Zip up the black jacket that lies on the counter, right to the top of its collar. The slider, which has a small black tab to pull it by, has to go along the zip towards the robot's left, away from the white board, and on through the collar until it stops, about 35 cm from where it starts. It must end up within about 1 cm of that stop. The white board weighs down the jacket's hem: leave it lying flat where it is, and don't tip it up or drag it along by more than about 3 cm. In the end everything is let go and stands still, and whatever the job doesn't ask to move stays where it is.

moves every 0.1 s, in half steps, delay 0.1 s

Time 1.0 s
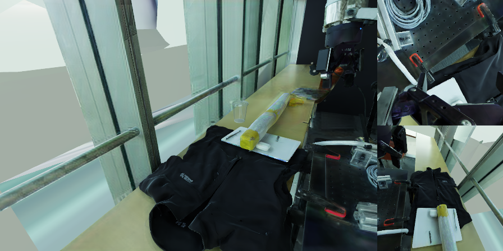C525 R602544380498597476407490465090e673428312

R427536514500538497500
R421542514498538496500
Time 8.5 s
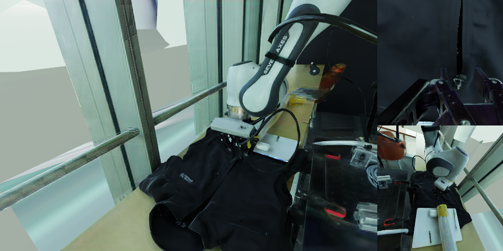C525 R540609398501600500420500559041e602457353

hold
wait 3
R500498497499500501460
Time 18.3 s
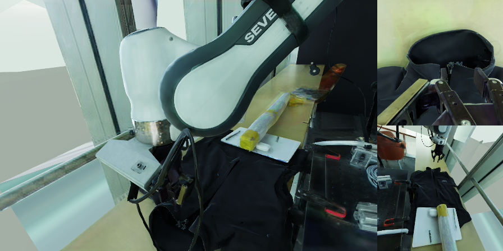C525 R484586325500600500420500559041e590465320

R503496503
hold
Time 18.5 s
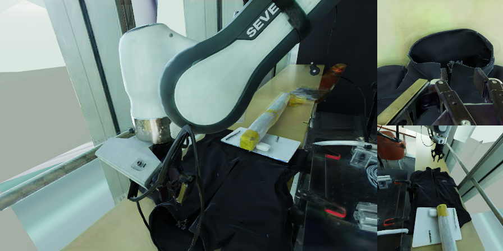C525 R484585325500600500419500559041e590464320

hold
R500504500
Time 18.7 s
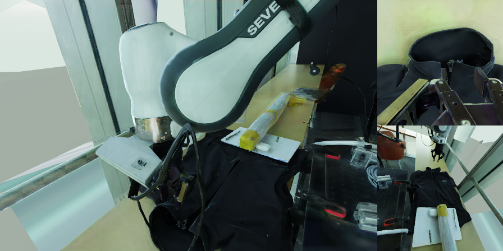C525 R485585325500600500419500559041e590464320

hold
hold
R496502499
R496502499
R496502499
R496502499
R496502499
R496502499
R496502499
R496502499
R496502499
R496502499
R496502499
R497502500
R496502502
R496502502
R496502502
R496502502
R496500502
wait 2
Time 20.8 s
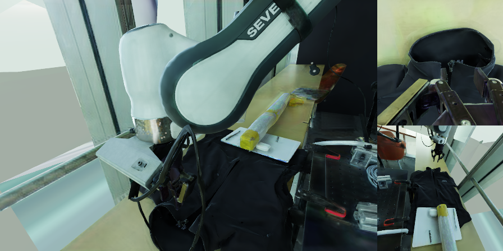C525 R485585325500600500419500559041e590464320

done
